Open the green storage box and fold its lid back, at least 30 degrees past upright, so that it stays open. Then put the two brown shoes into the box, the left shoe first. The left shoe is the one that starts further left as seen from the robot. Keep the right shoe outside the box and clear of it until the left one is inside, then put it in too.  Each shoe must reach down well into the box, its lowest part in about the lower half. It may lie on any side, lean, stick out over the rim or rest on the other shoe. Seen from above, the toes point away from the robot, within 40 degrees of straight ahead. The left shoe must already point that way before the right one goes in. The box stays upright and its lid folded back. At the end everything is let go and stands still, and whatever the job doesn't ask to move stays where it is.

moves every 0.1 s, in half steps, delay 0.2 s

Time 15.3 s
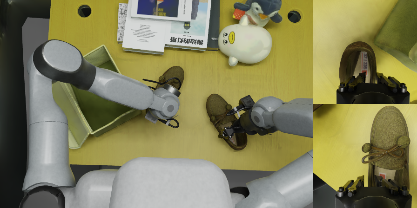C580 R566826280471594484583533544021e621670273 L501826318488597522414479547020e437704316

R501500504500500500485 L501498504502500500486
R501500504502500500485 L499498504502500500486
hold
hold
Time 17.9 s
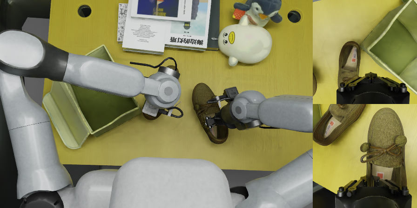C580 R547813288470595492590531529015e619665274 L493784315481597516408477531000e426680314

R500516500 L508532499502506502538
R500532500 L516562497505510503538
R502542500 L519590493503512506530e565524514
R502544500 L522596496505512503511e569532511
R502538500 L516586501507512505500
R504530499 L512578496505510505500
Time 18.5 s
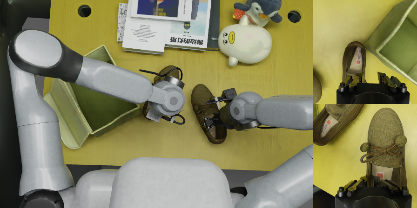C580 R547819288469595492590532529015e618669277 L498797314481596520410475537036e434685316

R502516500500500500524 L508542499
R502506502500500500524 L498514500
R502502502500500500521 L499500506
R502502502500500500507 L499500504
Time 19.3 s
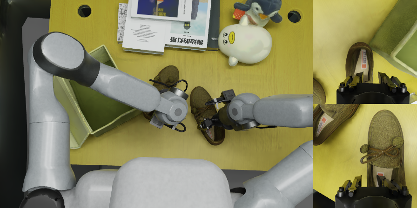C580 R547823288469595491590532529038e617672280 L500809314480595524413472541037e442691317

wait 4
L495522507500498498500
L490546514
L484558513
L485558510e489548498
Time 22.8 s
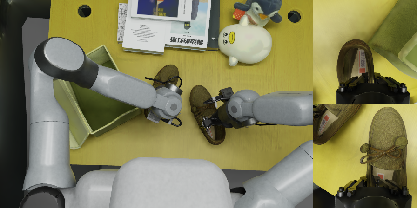C580 R546820287469594489589533532016e616670281 L498821318481596522412474540014e439700317

R504500497 L502492512
R504500497 L502492512
L504494510
L501496508
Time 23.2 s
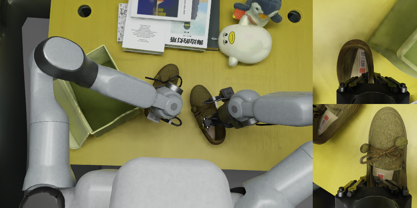C580 R546820287469594489589533532016e616670280 L498820319481596522412473540014e439700317

L501498504
hold
hold
hold
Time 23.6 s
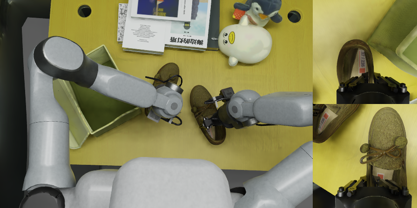C580 R546820287469594489589533532016e616670280 L498820319481595523412473540014e439698317

L502472502500498502490
L504444499
L512404496500498498490
L507382493498496498490
L510366496500496500490
L509364494500496500490
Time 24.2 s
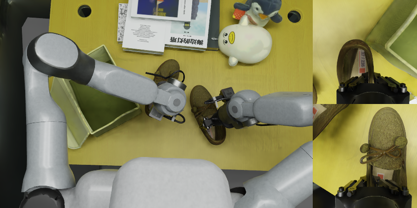C580 R546820287469594489589533532016e616670280 L498806319479595522412472537014e438691317

R481482505500504500490 L488372490496486501490
R461464510500506500490 L466378491494474503490e477382471
R415462526500516502490 L438420490493462505490e473392468
R382472537502528502490 L418454495495456507490
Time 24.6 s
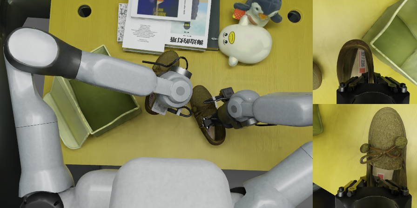C580 R544818287469595489590533529016e615669281 L497780317476596517409472530014e432676314

R359486533500532502490 L394488481489452510490
R354498526498532500490 L389494477489452508490e440460467
R372516521498524500490 L386500474491456508490e439452461
R391528516498516502490e456592552 L383500476493460507490
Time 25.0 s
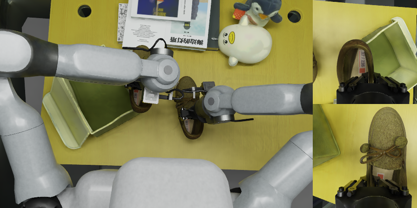C580 R522813296468595497594532508016e607672290 L480771314469595502405469501014e423663309

R425548510498508502490e479604532 L383506468491464506490
R438560506499504504490 L383506466491466508490e433470452
R468554501 L408504470493472505490e460458456
R483538497e504564499 L426502480497478505490
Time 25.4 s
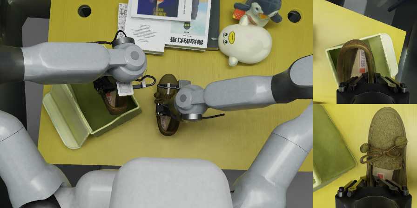C580 R504819300467594501594533497016e598685299 L457771309466593487410464477014e408657301

R494518499e516548489 L462502488496488503490
R495508497 L487502492e499492494
R496502501 Le506490497
hold
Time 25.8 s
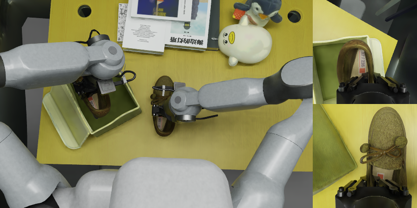C580 R501825300467594501594533498016e597695301 L445771306465592480414461467014e402653295

hold
hold
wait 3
R498500500500500500523 L497534496499500496490
R498500500500500500523 L493568495501500492490
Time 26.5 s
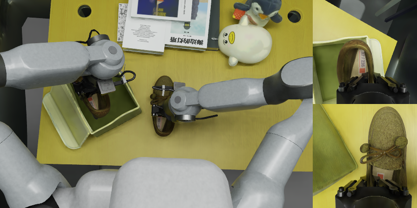C580 R501826300467594501594533498016e597696300 L445771306465592480414460467014e403652295

R500500500500500500520e520528485 L486596486499498492490
R500500498500500500506e525538482 L485604484499498492490e502544524
R512470496 L486606486501498496490e509548529
R522436498 L483602493506498499490
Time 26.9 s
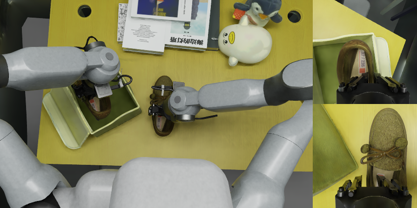C580 R501826300467594501594533498037e599697299 L444786306471594481412466466014e402659298

R539416506e570474446 L488594490506500499490
R550412510e582480432 L490586487506500501490
R586434508 L492576491507500503490
R619454509 L492572491507498505490
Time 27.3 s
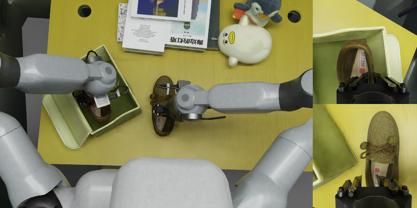C580 R506814298467594499594533498037e609694292 L441806305473595486412469464014e404669303

R645474509 L495556495509498505490
R651480508504506497500 L495542495509500507490
R655484507504506497500 L497534496509500507490
R655486505502506498500 L499534494509502505490e514538512
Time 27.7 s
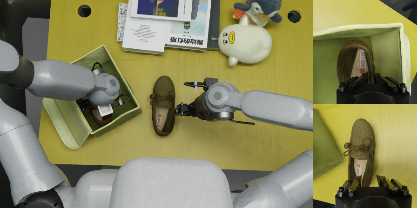C580 R528806298466594499594534499037e626689270 L440818304470595491413469461014e408678308

R637488510504508497500 L497520494507502503490e503526506
R616490514506508497500 L499508494
R568496509504504497500 L501502494
R536500510503504495500 L501502496
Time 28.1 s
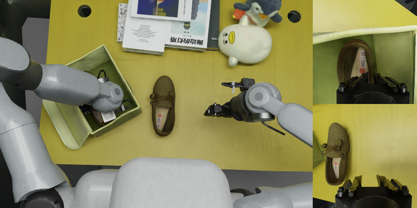C580 R553803297465594499594535498037e637690242 L440823304467594497414469460014e411683310

R517500507 L499502496
R517502505 L499502496
R515502504 L501502496
R515502504 L501502496
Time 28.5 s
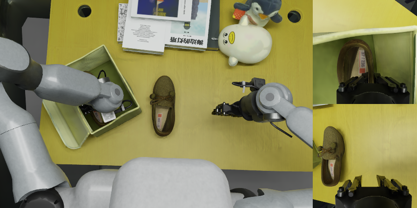C580 R558803298465594500594535497037e638691236 L440823304467594497414469460014e411683310

R511502502 L499502496
R506502499
hold
hold
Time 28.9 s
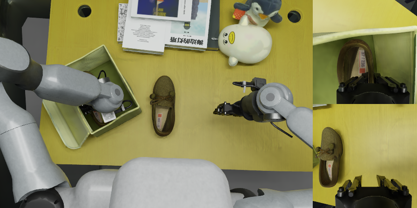C580 R559803298467594501594533497037e638692235 L440823304467594497414469460014e411683310

hold
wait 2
L499502496498500500516
L499502496498500500516
L502500498500500500514
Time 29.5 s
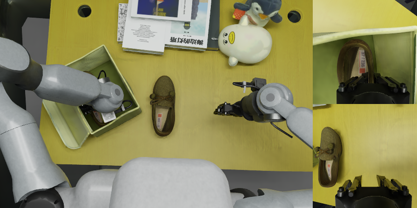C580 R560803298467594501594533497037e638692235 L440823304467594497414469460015e411684310

L501498504
hold
hold
hold
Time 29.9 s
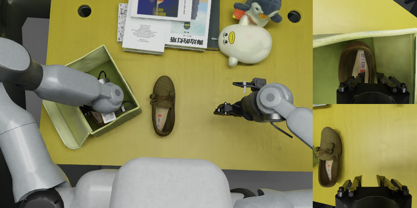C580 R560803298467594501594533497037e638692235 L440823303467594497414468460029e411683310

L511474502
L523450504
L534426509
L535414506
L543392505
L549376504
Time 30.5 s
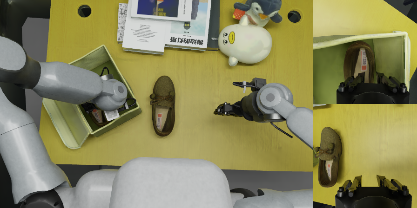C580 R560803298467594501594533497037e638692235 L444813304466594497414468460029e411676308

L575384502499510494509e507438483
L595402499498518490509e523450492
L618438491496528487506
L632466491495534485500
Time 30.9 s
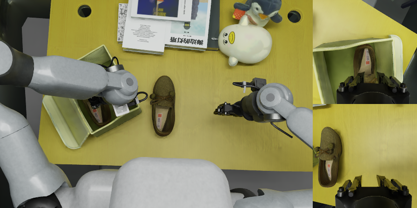C580 R560803298467594501594533497037e638692235 L456790304468595497412469464034e413664306

L636504486493534485500
L636528488493530485500
L620550489494526487500
L608558493496524488500e566582532
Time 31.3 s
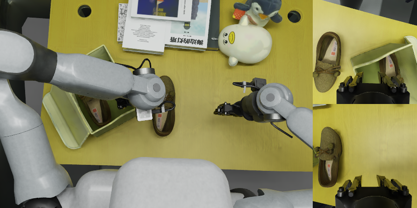C580 R560803298467594501594533497037e638692235 L482785302478598500403478487037e426663310

L572570492497516492500e541594528
L545576491495508495500
L524574496
L512570500e505582507
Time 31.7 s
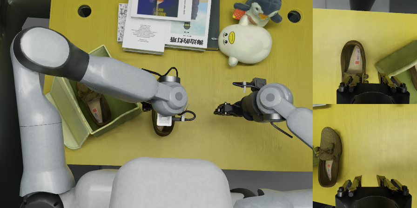C580 R560803298467594501594533497037e638692235 L501798300485599500401485502037e438678315

L504542499e493562505
L501516494
L503498504
hold
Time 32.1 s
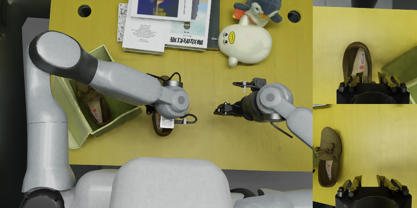C580 R560803298467594501594533497037e638692235 L503808299486599499401486504037e441689317

hold
hold
hold
hold
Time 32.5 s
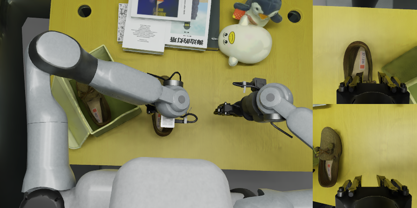C580 R560803298467594501594533497037e638692235 L504808300485599499401485503037e441690317

hold
L498524502501500508500
L499548504503500518500
L494560503501502516500
L490560504502500510500e516560497
L488548504e495554497
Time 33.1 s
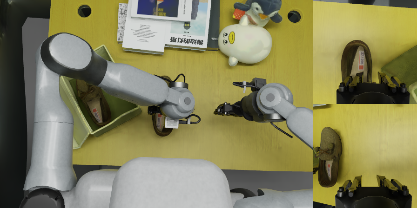C580 R560803298467594501594533497037e638692235 L503814300479598500402479503037e446693317

L493538493
L492528501
L492528501
L496516501498500500463
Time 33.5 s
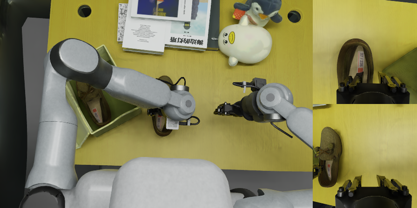C580 R560803298467594501594533497037e638692235 L502823301475597501403475502037e448702316

L498506500500500500463
L500502500500500498474
L500502498500502498485
L500500498500502500485
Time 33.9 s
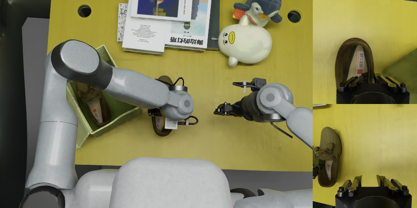C580 R560803298467594501594533497037e638692235 L501825301475597500403475502015e448703316

L500500500500502500485
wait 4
L502494498
L502486498
L504474499
L505462503
L507458503
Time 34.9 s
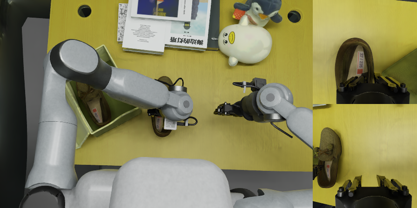C580 R560803298467594501594533497037e638692235 L500824300475597500403475503015e448702316

L507460503
L504476501
L503488504
L500496502
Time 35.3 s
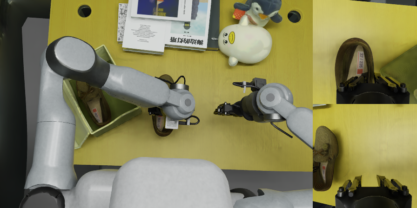C580 R560803298467594501594533497037e638692235 L501818300476597500403476504015e447699317

L500496502
L500496502
L500496502
L502496502
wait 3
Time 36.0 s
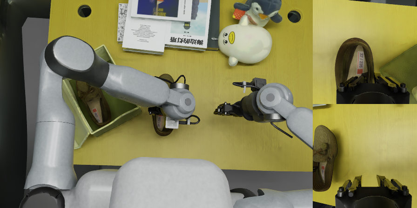C580 R560803298467594501594533497037e638692235 L501817301476597501403476503015e446697317

hold
L498468498
L497438496500496500490
L496402499500494498490
L489386496498494498490
L467382507496488499490
L449392512493482497490
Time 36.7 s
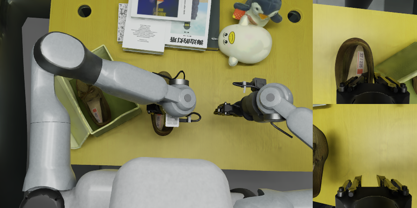C580 R560803298467594501594533497037e638692235 L500802300475597498403475500015e441689317

L427406524493476497490e408406468
L419414527491472497490e408402456
L403432536494470501490
L398448535492470499490
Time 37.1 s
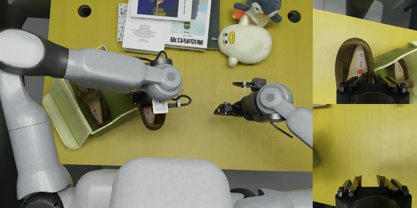C580 R560803298467594501594533497037e638692235 L488781302478597489404476487015e424674312

L397476525490470500490e410462446
L399496529490468500490e427462447
L411506527492474499490
L429510524494478499490
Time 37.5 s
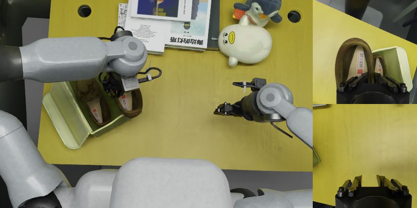C580 R560803298467594501594533497037e638692235 L465772308482596477409475466015e404665301

L463508512498488500490e485484482
L487504506e505480495
hold
hold
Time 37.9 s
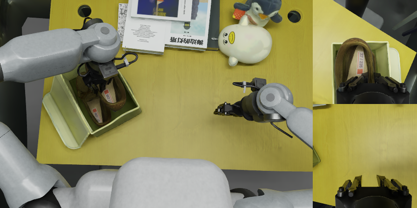C580 R560803298467594501594533497037e638692235 L456773311485595473413474458015e397663296

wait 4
L502532500497500496490
L502564500497500492490
L500592498495500495490
L500600500e525538530
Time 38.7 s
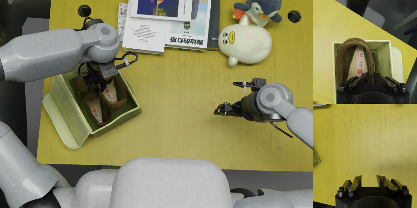C580 R560803298467594501594533497037e638692235 L457777312487595473412476458015e398663297

L500602500e534538535
L496600503503500504490
L498592502505498503490
L500582500507498503490
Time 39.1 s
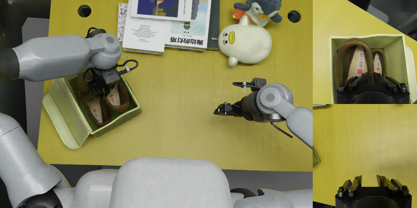C580 R560803298467594501594533497037e638692235 L458797312488595472412477459015e402672303

L500576502509498505490
L500572498509500505490
L500556498509500505490
L498542498509500505490
